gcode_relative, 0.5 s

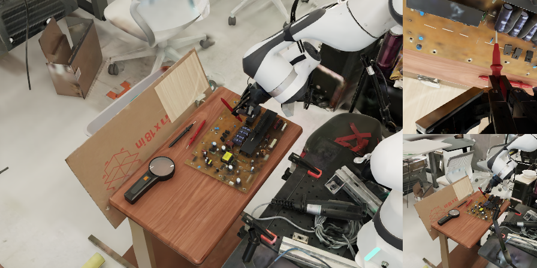R 577 -83 89, 46 28 -84, -55 83 -2, 9. Camera -7 684 1165, 43 -45 -78, -72 -70 0

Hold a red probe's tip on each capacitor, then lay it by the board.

G91 G1 X0.2 Y0.0 Z0.3 A0.2 B-0.2 C0.1 S0.0
